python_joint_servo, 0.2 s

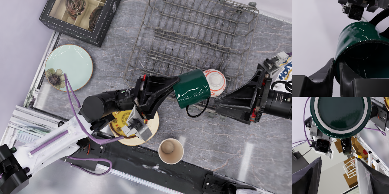R joints 14 91 102 -71 -62 45, 248 -75 362, 1 91 -41, -21 -40 -89, 49. L joints -34 64 31 58 31 42, 264 47 349, 36 -86 37, -41 -50 -77, 6. Camera 149 86 878, 11 4 -99, 32 -95 0
right.servo_j([0.239, 1.583, 1.778, -1.248, -1.075, 0.781])
right.gripper.move(0.049)
left.servo_j([-0.595, 1.116, 0.538, 1.017, 0.535, 0.741])
left.gripper.move(0.006)

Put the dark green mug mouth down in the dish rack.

right.servo_j([0.255, 1.558, 1.732, -1.142, -1.066, 0.835])
right.gripper.move(0.048)
left.gripper.move(0.000)
